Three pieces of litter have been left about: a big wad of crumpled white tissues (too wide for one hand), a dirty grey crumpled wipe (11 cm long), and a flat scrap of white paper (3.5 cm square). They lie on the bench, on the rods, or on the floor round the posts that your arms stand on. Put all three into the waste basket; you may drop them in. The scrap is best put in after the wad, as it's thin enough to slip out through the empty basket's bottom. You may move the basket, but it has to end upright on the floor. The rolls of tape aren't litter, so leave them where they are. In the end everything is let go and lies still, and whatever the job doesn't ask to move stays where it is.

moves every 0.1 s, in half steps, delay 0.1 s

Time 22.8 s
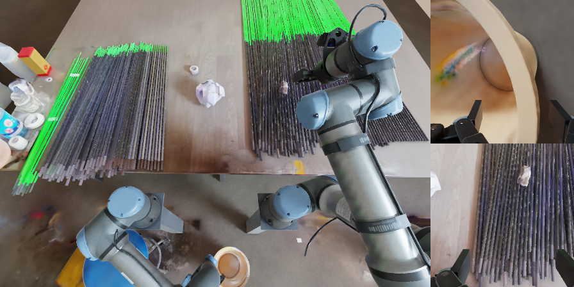C562 R581637384498587549600502501088 L499893209526593527434537435063

L500500500500500500460
L500500500500500500460
L500500500500500500464
L500500500500500500480
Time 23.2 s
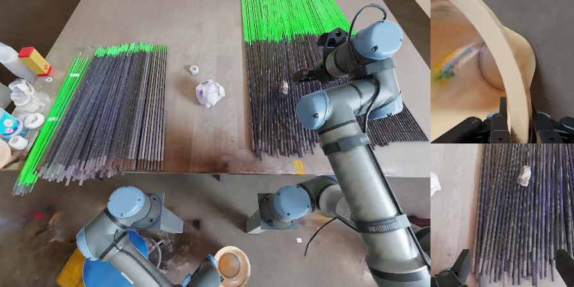C562 R581637384498587549600502501088 L499893209526593527434537435020

L500500500500500500481
L500500500500500500481
L500500500500500500481
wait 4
L500494500
L500490500
L500474500
L504462496
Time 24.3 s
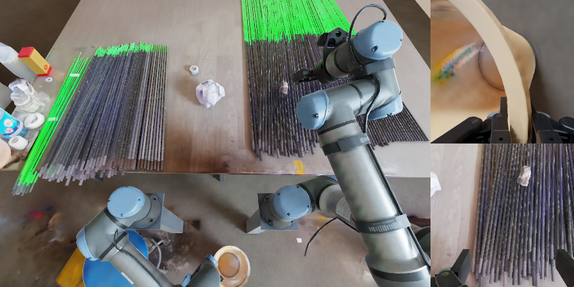C562 R581637384498587549600502501088 L499892209526593527434537435019

L504442496
L504432496
L504410496
L504398496
